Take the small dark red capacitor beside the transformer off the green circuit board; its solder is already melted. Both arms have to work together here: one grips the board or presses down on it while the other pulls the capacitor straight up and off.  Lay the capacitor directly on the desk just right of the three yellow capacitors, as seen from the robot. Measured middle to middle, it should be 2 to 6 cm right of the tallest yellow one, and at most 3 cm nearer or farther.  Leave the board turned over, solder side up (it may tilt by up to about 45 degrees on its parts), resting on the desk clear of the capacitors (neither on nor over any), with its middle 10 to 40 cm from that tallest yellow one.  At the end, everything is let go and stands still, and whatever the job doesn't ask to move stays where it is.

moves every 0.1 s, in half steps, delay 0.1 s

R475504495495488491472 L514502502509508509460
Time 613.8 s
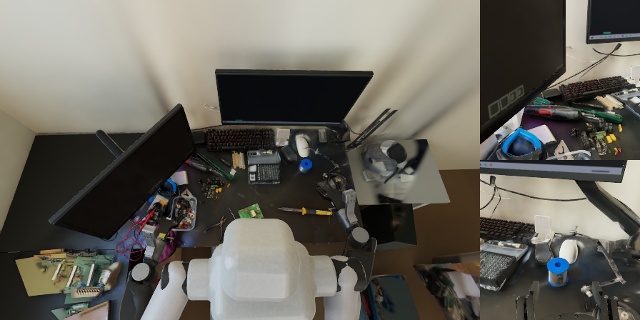C566 R590767340473525593596501528071e578747204 L426766310521527594598501478070e424706181

R451508489492476483472 L526504502520514519460
R437508487491468479481 L532508502523516521466e520548505
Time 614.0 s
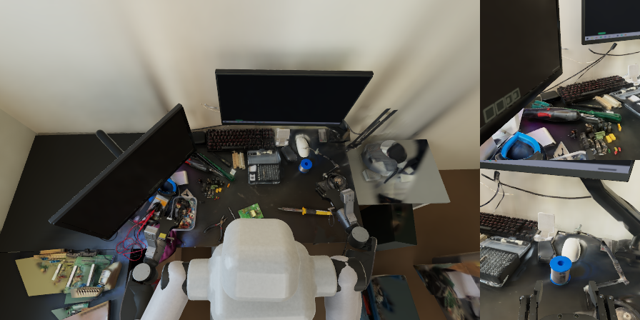C566 R586768340468529590594496535047e581747204 L429766311525522594596510473039e425709181

R437510485489468478500 L530508502522516519485e521550507
R435508485489468478500 L530506504524516519495
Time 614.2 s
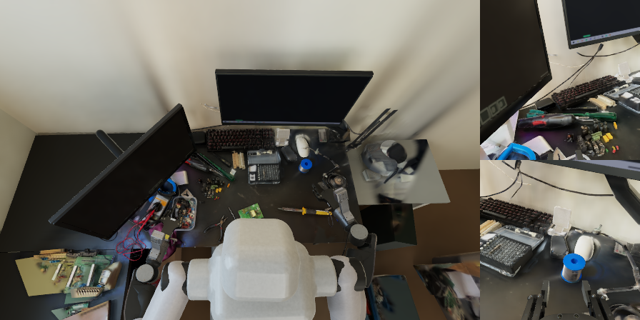C566 R578769338459537583587489548043e587745205 L433767311530515594592522467025e427714182

R436508483491468481500 L530506504523518521500
R436508483491468481500 L530506504523516521500
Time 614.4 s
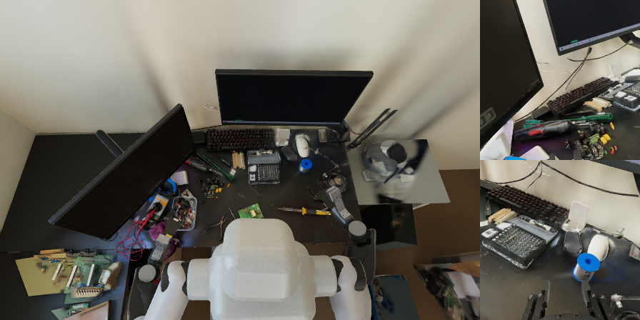C566 R573770337454542579582486555043e591744205 L435767311534511593588530464025e428717183

R438510483491470479500 L530506504523516521500
R438508483491470479500 L529506506524516519500
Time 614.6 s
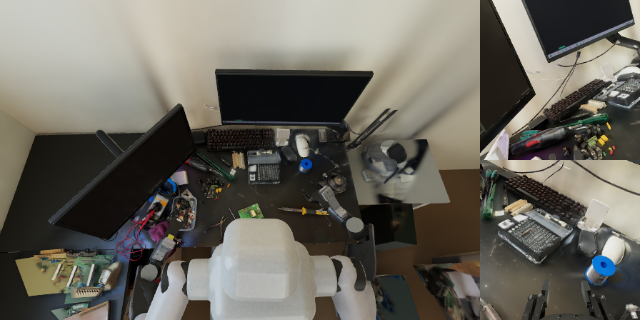C566 R568771335450548572575482564043e596742207 L439768311540506592583540461025e428722185

R436506483491468479500 L529506506524516519500
R437506485491468479500 L529504506523516521500
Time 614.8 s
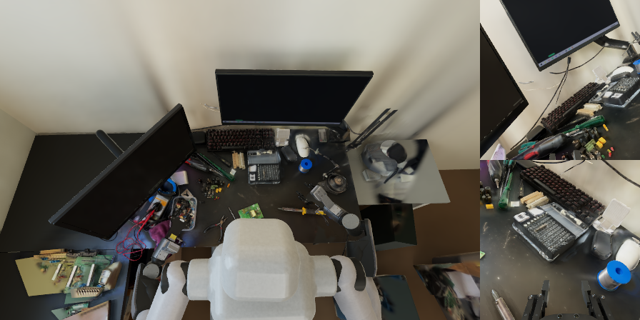C566 R560773332446557562564479574043e603741212 L443769311547501588575552460025e430727188

R437506485491468479500 L527504506523516521500
R438506483493468479500 L527504506523516521500
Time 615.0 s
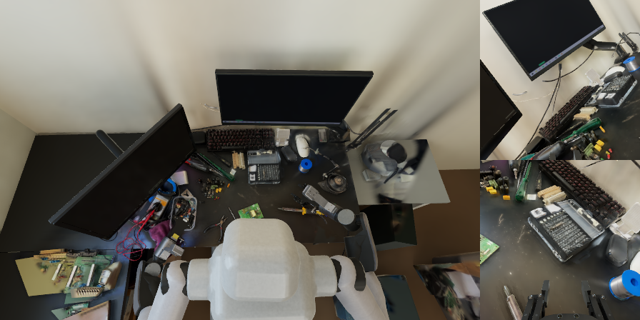C566 R556774331445562556556478580043e607740216 L446769311551499586570559460025e431730190

R438504483493468479500 L527504506523516521500
R438506483491468481500 L525502505524516519500
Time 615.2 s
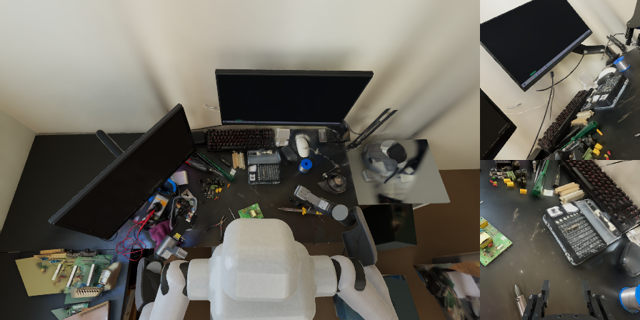C566 R548775329444569545543477587043e613739224 L450770311558496581560570461025e434736193

R439504486493468479500 L525502507524516519500
R441506486493468479500 L525502507523516521500
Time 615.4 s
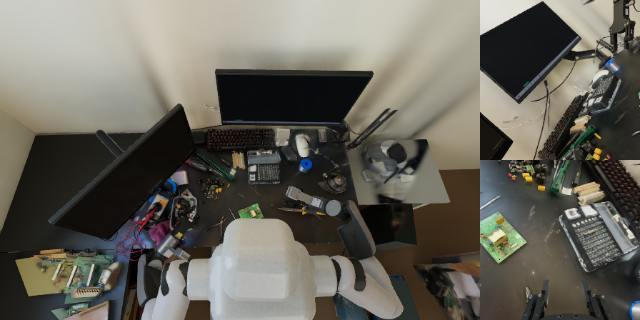C566 R544776327444573539535478591043e616739231 L452771311563494578554575462025e435739195

R440506484493466479500 L525502507525514522500e452504528
R443506486493468479500 L532504504523518521500
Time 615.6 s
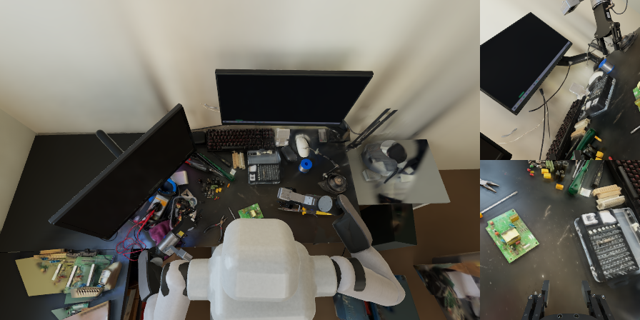C566 R538777325446579529522479595043e619738241 L454770312566492575546583468025e432740198

R443506488493468479500 L536508499523522523500
R443508490493468479500e496488621 L534504503523520521500e461504531
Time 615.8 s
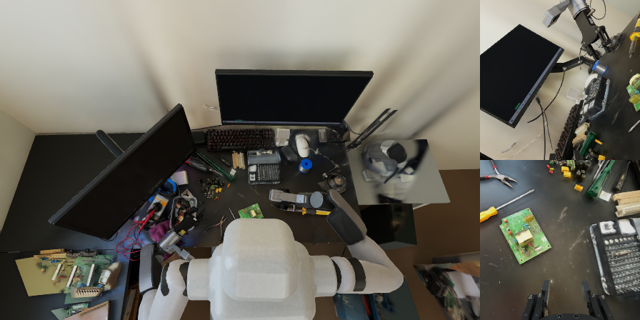C566 R532779322450584520509482598043e619738252 L458772312572493569536589472025e427740201

R443508490494470481500e488482621 L532504502521518521500
R447510491495470479500 L532504502523518521500
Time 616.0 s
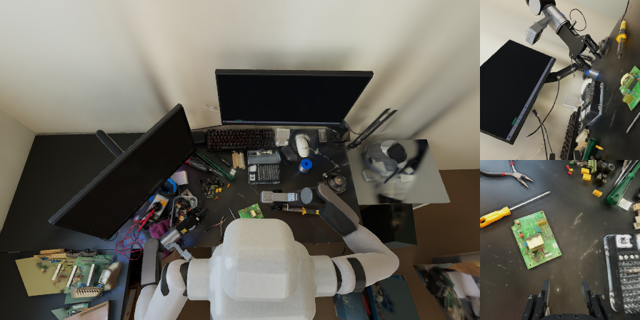C566 R527780320454588512498485599043e618737263 L461773312578494563526593476025e425741204

R445514489493468479500 L531502506524516519500e467502532
R462504497497480490500 L519500507513510510500e456488524
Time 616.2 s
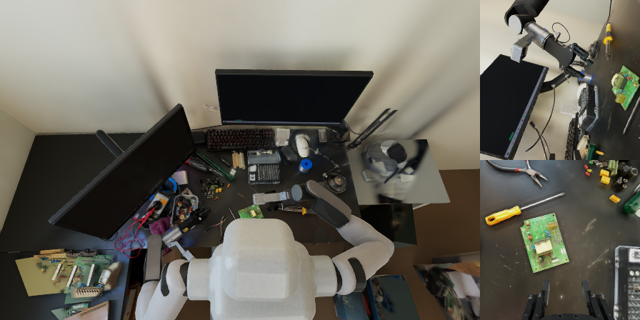C566 R522782318460591505486489598043e615737272 L464772313581494559519597484025e422741206

R470506498497484490500e481476566 L518504500511512512500
R471516492494482487500e478470572 L520506499514512514500
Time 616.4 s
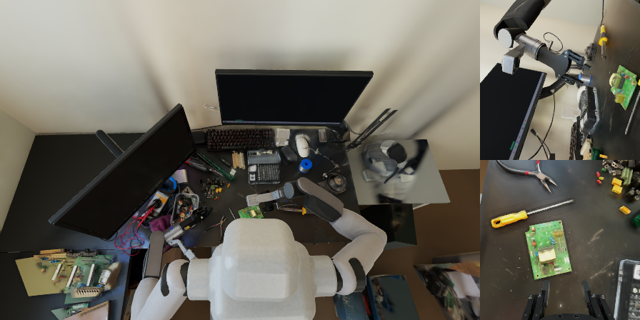C566 R519783318462593501481491598043e612735279 L466773312583495555515598486025e419741208

R470514496498482486500 L520502503514510514500e454482528
R482506500499490492500 L512500504509506507500e450474524
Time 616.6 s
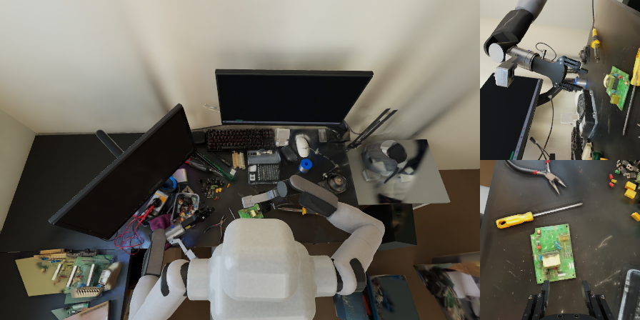C566 R516785317467594498474493596043e610733285 L468773313585496553510599491025e416739210

R486508498499490494500 L512502498505508507500
R490514499497490494500e489472537 L512504498505508507500
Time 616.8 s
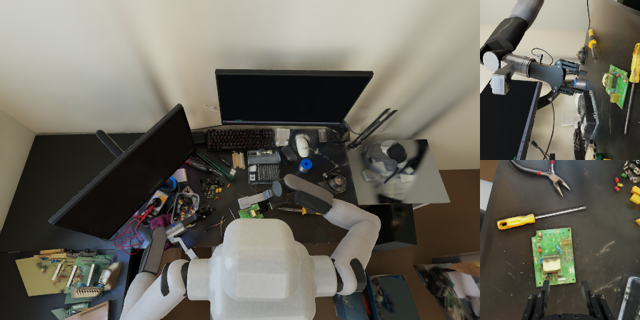C566 R515786317469595496471494596043e608732288 L469773313586497550507599493025e412738212

R488514496497490494500e491468539 L510502499507506507500e471486520
R495510505501492494500 L508500501507506505500e469482520
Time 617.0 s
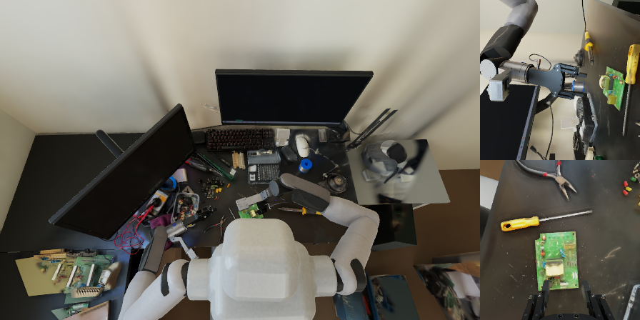C566 R514787316471596493468497595043e606730291 L470774313587498549505600496025e410737214

R492508501499494496500 L510504497505506507500
R492510497497494495500e488476529 L508504499505504507500
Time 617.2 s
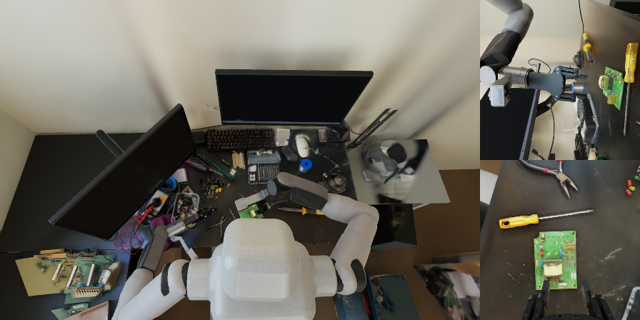C566 R512788316473596491465498594043e605728294 L471774313588499547502600498025e408736215

R492510497499492494500e489470533 L508502499505504505500
R497508506501492494500 L508500499504504503500e482490516
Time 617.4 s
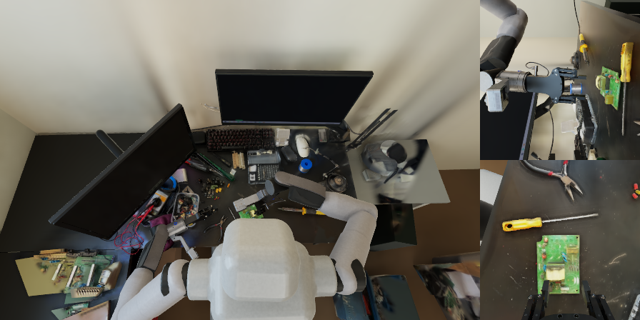C566 R512789315475596491463499593043e604726296 L471774313589500546501600499025e407735216

R496504501 L504500501e482488512
hold
